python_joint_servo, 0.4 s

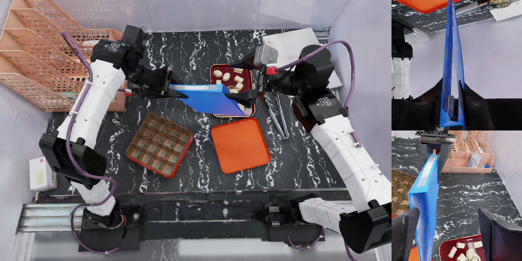R joints 16 78 69 -1 -60 -23, 330 -68 333, 25 96 -11, 95 -22 24, 76. L joints -18 109 111 -79 39 -97, 335 57 255, -4 -65 -76, 97 -22 13, 17. Camera -10 23 894, 34 0 -94, -1 -100 -1
right.servo_j([0.271, 1.367, 1.196, -0.024, -1.040, -0.397])
right.gripper.move(0.076)
left.servo_j([-0.313, 1.910, 1.932, -1.383, 0.676, -1.691])
left.gripper.move(0.017)

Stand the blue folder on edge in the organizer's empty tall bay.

right.servo_j([0.247, 1.347, 1.205, -0.098, -1.112, -0.379])
right.gripper.move(0.086)
left.servo_j([-0.304, 1.908, 1.934, -1.328, 0.684, -1.716])
left.gripper.move(0.000)
